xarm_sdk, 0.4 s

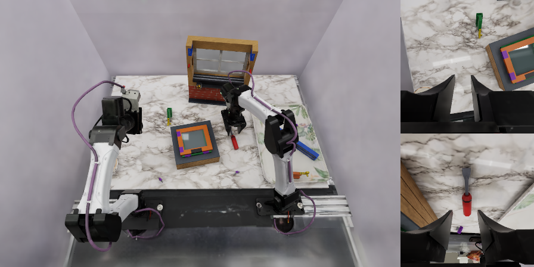R 349 -130 60, 2 0 -100, 18 -98 1, 46. L 287 290 234, 73 -11 -67, -15 -99 0, 29. Camera -167 47 949, 50 -1 -87, -2 -100 0
right.set_servo_cartesian([348.8, -130.0, 60.5, 179.6, -1.1, 10.3])
right.set_gripper_position(467)
left.set_servo_cartesian([287.4, 290.2, 234.4, -179.9, -48.1, -8.9])
left.set_gripper_position(301)

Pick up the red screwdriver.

right.set_servo_cartesian([341.9, -134.1, 59.7, 179.7, 0.9, 9.5])
right.set_gripper_position(455)
left.set_servo_cartesian([287.7, 290.4, 234.2, -180.0, -48.0, -8.9])
left.set_gripper_position(309)
